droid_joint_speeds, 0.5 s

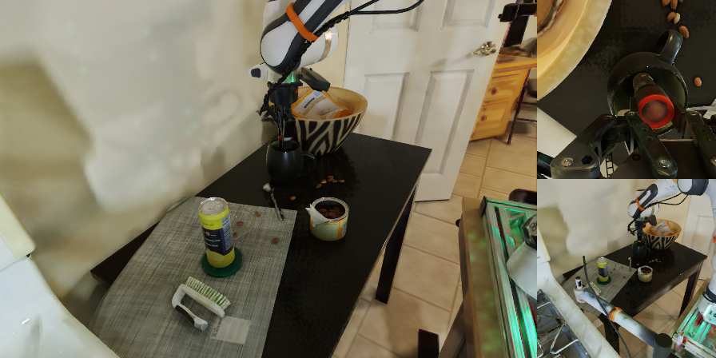R joints -5 26 -12 -110 7 135 -57, 599 -177 123, -1 0 -100, -58 81 0, 39. Camera 281 588 537, 37 -75 -54, -91 -41 -4

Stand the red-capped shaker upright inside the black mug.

[-0.02, 0.00, 0.02, 0.00, -0.01, 0.00, 0.01, 0.82]
